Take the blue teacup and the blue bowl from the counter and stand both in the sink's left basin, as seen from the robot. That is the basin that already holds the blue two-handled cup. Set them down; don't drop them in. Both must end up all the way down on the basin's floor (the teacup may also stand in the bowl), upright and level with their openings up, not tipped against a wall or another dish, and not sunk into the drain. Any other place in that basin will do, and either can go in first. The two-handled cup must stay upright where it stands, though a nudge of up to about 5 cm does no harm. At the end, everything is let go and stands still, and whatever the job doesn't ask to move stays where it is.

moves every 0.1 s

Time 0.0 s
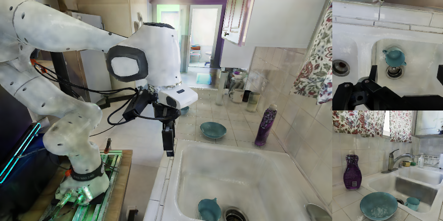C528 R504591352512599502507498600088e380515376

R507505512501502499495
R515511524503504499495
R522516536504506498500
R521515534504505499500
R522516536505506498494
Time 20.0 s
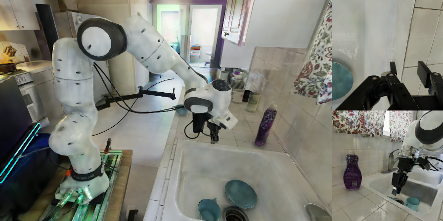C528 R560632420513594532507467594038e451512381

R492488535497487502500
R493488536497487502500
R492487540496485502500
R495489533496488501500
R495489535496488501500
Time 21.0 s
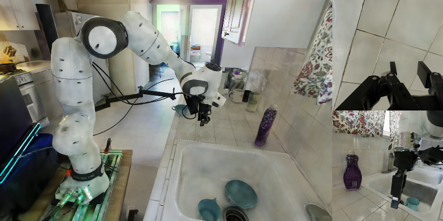C528 R549624447501596529481472594038e448512386

R496494542496487502500
R499497536497489502500
R499497539497489502500
R499498540497489502500
R498498544496488502500
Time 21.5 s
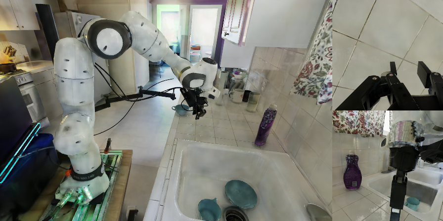C528 R544621460496596526469474592038e449513389

R500499537497490502500
R500499539497490502500
R499499541497491502500
R499499543497490502500
R500500538498492501500
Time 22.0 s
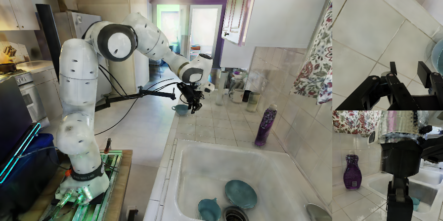C528 R539620473492597523461475589038e452515393

R502501535498493501500
R503502530498494501500
R504502526498495501500
R505502524498495501500
R506502520498496501500
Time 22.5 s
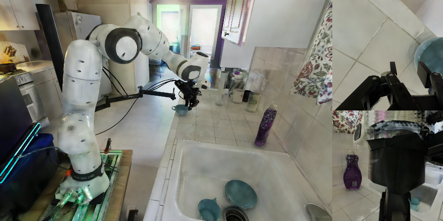C528 R535619484490597522455476586038e454517397

R506502517498496501500
R507502515498497501500
R507502514498497501500
R507502514498497500500
R507502514499497500500
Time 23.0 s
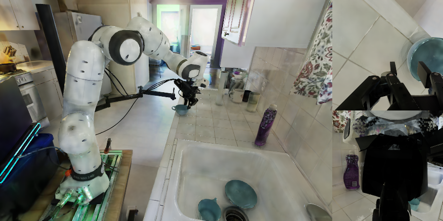C528 R534619488489597521453476585038e456518398

R507502512
R508502509
R509502506
R510502505
R509502505
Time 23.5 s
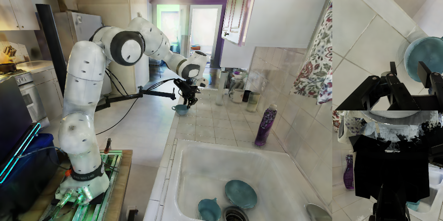C528 R534619490489597521452477585038e456519399

R508502505
R507501503
R505500501
R503499499
R500498499
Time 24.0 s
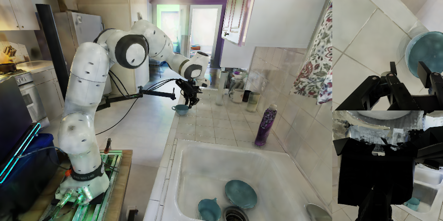C528 R537620491488597520452477585038e459521400

R498498499
R497499499
R497499499
R498500498
R498500498
R498500498
R498500498
R498500498
R503500505499493500500
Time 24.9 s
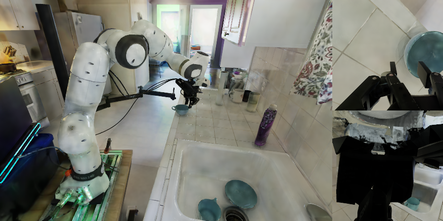C528 R536620491488597520452477584038e460521400

R509499513499485500500
R512501519500478500500
R517503526501475500500
R517510527502473501500
R517515527502472501500
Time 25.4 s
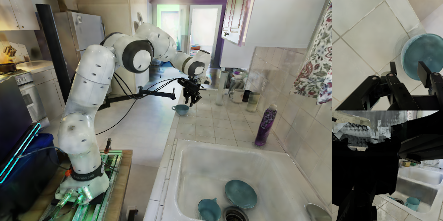C528 R538619494484598515432479571038e464526403

R514520525502472501500
R513523523502472501500
R508528521502475501500
R505532519502477501500
R503532516501484500500
